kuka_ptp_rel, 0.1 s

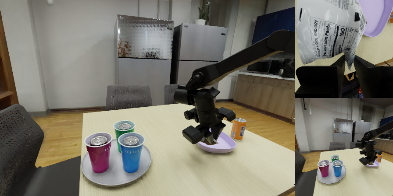R joints 13 112 82 -66 21 17, 343 17 117, -1 -38 -92, -4 -92 38, 13. Camera 19 425 393, 88 -39 -26, -40 -92 3

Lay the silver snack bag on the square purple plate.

PTP_REL {A1 -4.01, A2 3.91, A3 4.87, A4 -0.65, A5 0.08, A6 -1.00}
GRIP(0.0)
